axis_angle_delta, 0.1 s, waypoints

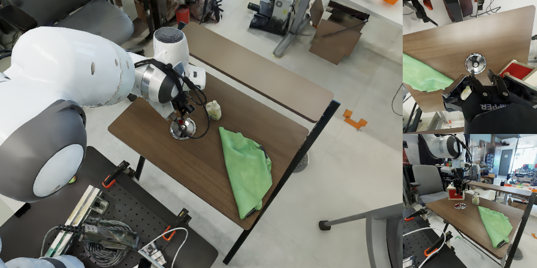R 591 111 107, -2 0 -100, 9 100 0, 45. Camera 265 -275 915, 35 30 -89, 65 -76 0

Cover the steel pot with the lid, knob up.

position: 0.4 -0.3 -1.6; rotation: 0.25 -0.72 0.65 1.3; gripper: 4.0
